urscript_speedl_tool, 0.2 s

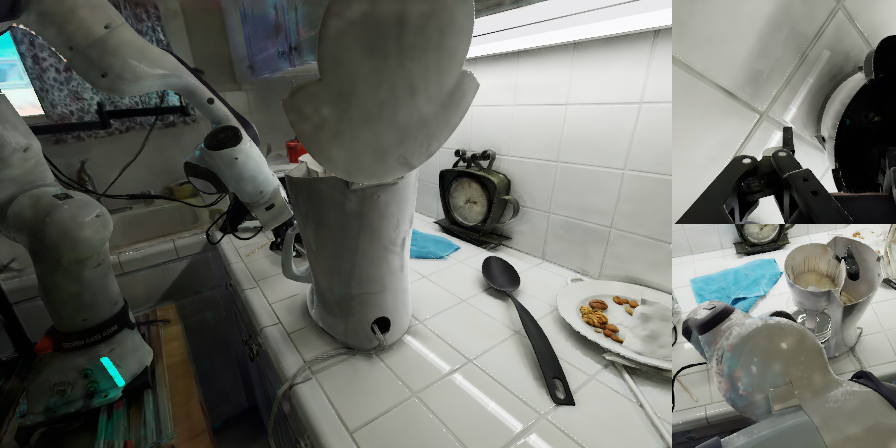R -124 352 749, 24 86 45, 30 -51 81, 50. Camera 403, -4 37 93, 100 10 0

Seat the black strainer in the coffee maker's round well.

speedl(in_tool([0.000, 0.000, 0.000, 0.00, 0.00, -0.02]), a=5)
rq_move(226)
